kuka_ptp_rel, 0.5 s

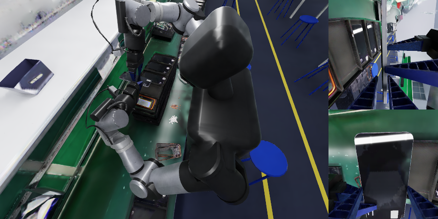R joints -102 -76 62 -98 -115 89 -37, 384 -164 395, 14 26 -96, 1 -97 -26, 74. L joints -50 21 -16 -103 89 70 45, 353 -136 384, 0 -96 -26, -14 -26 95, 19. Camera 127 285 884, 12 -50 -86, -97 -23 0

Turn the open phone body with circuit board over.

R: PTP_REL {A1 -0.02, A2 -0.02, A3 0.09, A4 0.01, A5 -0.01, A6 -0.04, A7 -0.09}
R: GRIP(33.7)
L: PTP_REL {A1 -0.05, A2 -0.04, A3 -0.14, A4 -0.27, A5 -0.18, A6 0.05, A7 -0.53}
L: GRIP(0.0)
